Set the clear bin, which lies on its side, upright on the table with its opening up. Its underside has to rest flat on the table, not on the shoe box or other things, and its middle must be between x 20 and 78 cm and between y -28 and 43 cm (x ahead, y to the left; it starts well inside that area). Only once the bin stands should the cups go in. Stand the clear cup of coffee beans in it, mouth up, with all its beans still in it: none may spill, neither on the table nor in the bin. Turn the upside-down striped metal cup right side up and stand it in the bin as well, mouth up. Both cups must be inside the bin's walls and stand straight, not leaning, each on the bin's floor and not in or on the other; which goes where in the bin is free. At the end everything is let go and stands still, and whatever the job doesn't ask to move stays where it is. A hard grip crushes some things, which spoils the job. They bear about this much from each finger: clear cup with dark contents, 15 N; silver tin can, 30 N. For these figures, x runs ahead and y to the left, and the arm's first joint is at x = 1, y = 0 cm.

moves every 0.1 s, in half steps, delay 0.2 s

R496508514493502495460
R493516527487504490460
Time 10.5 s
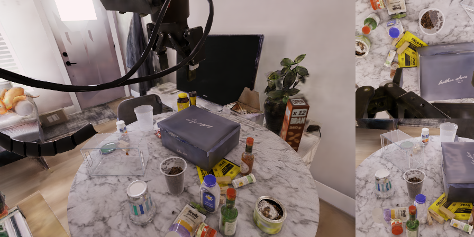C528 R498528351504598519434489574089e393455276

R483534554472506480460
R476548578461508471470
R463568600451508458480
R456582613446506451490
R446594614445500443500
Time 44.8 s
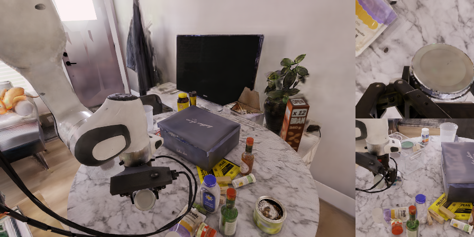C528 R466622341500600499402500480073e422460304

R511514505518494504500
R511516507518496504500
R509516509517496506500
R508516513515498506500
R508514515515498506500
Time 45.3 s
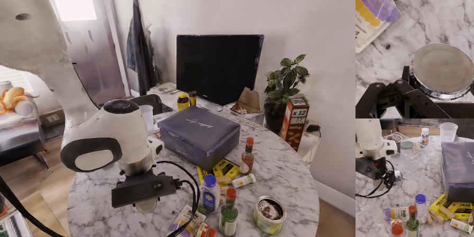C528 R467622340499600510403501477073e425461301

R508512517512498503500
R508508519510500503500
R505506521508500503500
R505504521506500503500
R507502521506500503500
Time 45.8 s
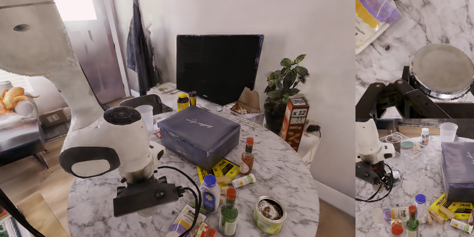C528 R467624339497599514403501476073e429462298

R508502519
R510502515
R507502509
R503502504
hold
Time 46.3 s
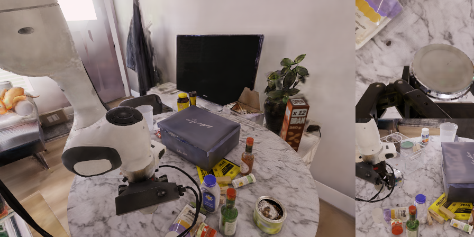C528 R468624341497599516403501476073e431463297

hold
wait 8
R499508494
R499518490
R502534484
R502548480
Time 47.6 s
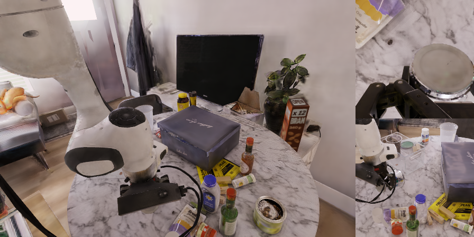C528 R468625342496598517403500476073e433464297

R504558482
R506562487
R505560491
R504560497
R502548500
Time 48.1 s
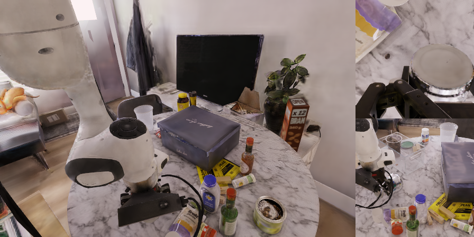C528 R469630337496599516403500477073e438467297

R500538504
R499528506
R500522504
R501518504
R502516502
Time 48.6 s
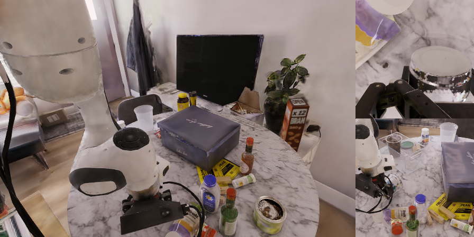C528 R469635337495599517403499477073e444471298

R502514502
R500512502
R500508502
hold
hold
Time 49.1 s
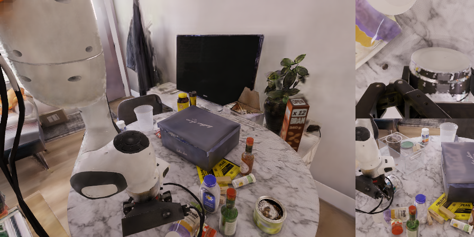C528 R469637337496599517403500475073e446472298

R500496502
R500494500
R500494500
R502494500
R502494498
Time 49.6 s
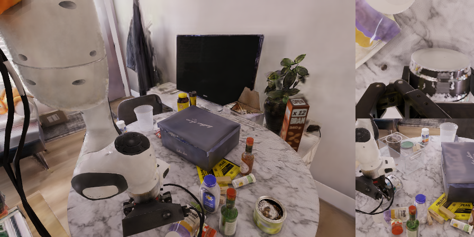C528 R469638337496598517403500476073e447473298

R502494498
R502494498
R502494498500500500517
R502494498500500500517
R500494498500500500513
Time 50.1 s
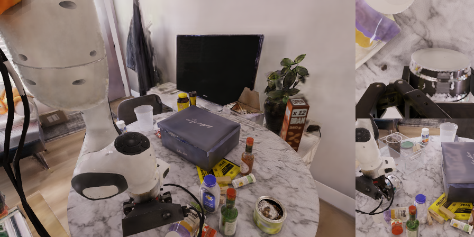C528 R469638337496598517403500476074e447473298

R500494498
R498486500496500500500
R496480500494500499500
R492470501490500499500
R490460499486500498500
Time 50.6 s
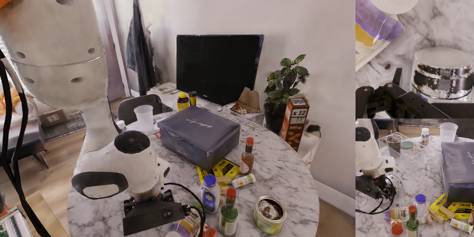C528 R470637338497599517403501476089e446472299

R488456497484500498500
R488454497484500498500
R489456495486502498500
R487458494486502498500
R487462492486502498500
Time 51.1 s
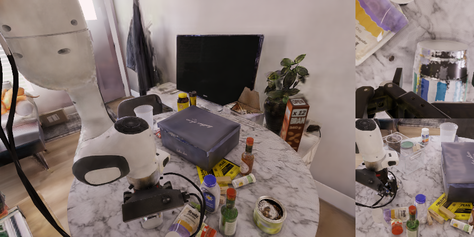C528 R470631339498599510403501476089e436467305

R487464492486502498500
R487462494486504500500
R486460496486506500500
R486456500484514502500
R485454506481522504500
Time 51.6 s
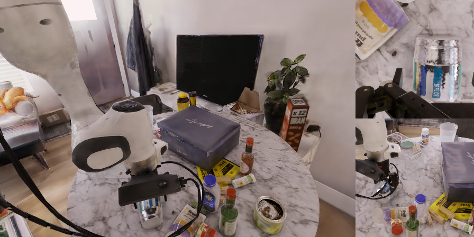C528 R470624340501600502403501477089e424462308

R486456516479538507500
R491458527476552511500
R495462540473554507500
R498468548471550504500
R501476559468536494500
